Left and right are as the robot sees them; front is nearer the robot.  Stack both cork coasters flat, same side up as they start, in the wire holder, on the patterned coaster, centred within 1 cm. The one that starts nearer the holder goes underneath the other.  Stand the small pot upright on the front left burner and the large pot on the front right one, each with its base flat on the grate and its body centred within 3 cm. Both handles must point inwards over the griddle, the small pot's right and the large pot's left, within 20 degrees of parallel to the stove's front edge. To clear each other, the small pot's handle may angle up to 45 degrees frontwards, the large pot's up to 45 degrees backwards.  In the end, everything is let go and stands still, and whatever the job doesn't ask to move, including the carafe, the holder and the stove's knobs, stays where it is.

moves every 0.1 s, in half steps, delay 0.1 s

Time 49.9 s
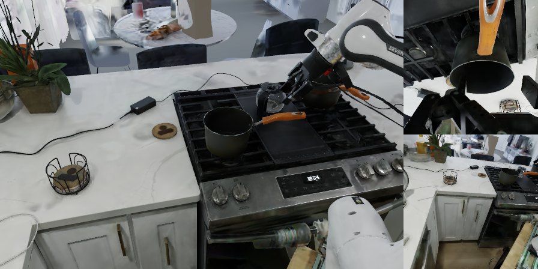C538 R564631467446584507491503400066e649600356

R513510500492504490500
R510510499492502494500
R509510497492502496500
R508508499494504496500
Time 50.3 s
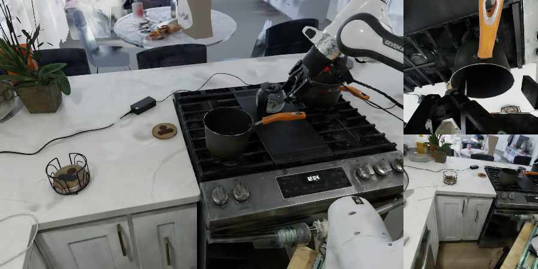C538 R565631467450587506491502400066e647597356

R503504501
hold
hold
hold
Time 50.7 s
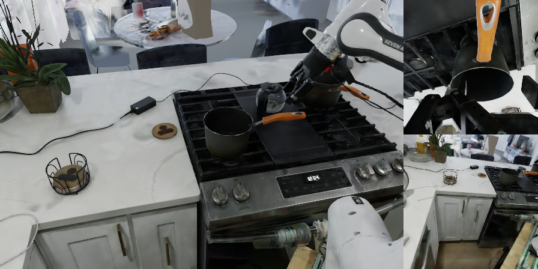C538 R566632467451587505489500401066e646596356

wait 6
R498496501e500500500
R498484505502506499500e490488497
R492464513501514497500e476470492
R485440522504524494500e455446486
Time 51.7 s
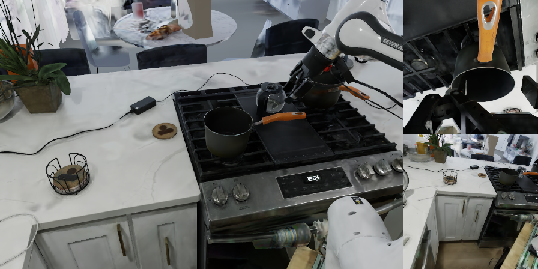C538 R566631468452588506488500401066e645595356

R471418531505532490500e429422480
R456402539508542487500e402400475
R439398545509548482500e375384470
R422400549510554480500e349378468
